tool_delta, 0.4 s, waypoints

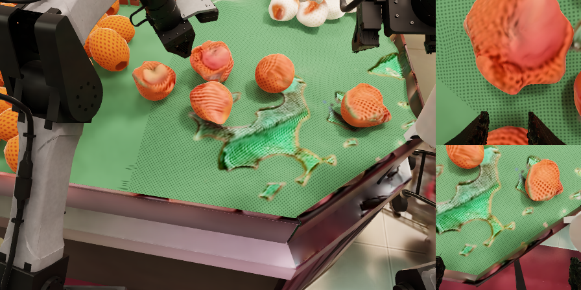R 223 248 354, 0 87 49, 100 2 -5, 94. L -91 410 589, 21 94 27, 45 16 -88, 32. Camera 559, -3 79 61, 100 3 0

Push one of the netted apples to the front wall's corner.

L500508503497499501499
